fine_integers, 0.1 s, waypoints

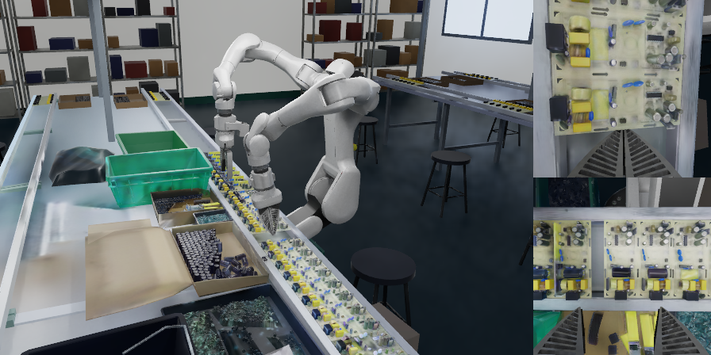R 426 -139 162, 1 -1 -100, -1 100 -1, 88. L 364 232 54, -17 1 -99, -99 0 17, 0. Camera 912 1686 826, -32 -88 -34, -94 34 0
42623,-13910,16230,-81,31296,-173,8770,36371,23216,5387,21386,-21317,-1952,0

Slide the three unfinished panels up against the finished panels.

42400,-13477,16607,-68,31347,55,9021,36369,21454,5433,21228,-21342,-1844,0
